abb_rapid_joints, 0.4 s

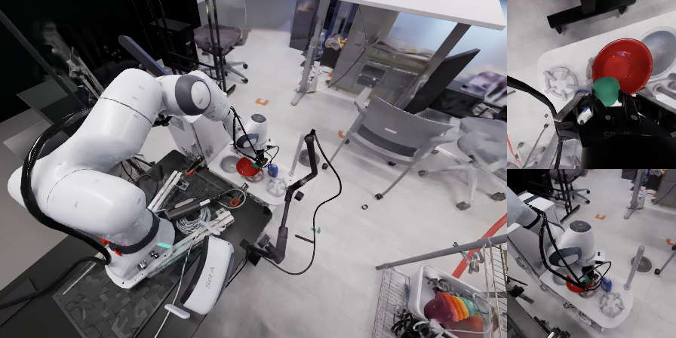R joints 20 73 -19 -88 41 154 -14, 622 0 126, 0 -2 -100, 17 99 -2, 48. Camera 73 -372 1035, 45 33 -83, 60 -80 1
MoveAbsJ [20.3,73.4,-18.8,-87.7,41.4,154.1,-14.3], vmax, fine, tool0;
g_MoveTo 47.9;

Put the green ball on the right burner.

MoveAbsJ [12.5,70.6,-16.9,-89.8,39.5,154.4,-29.4], vmax, fine, tool0;
g_MoveTo 8.2;
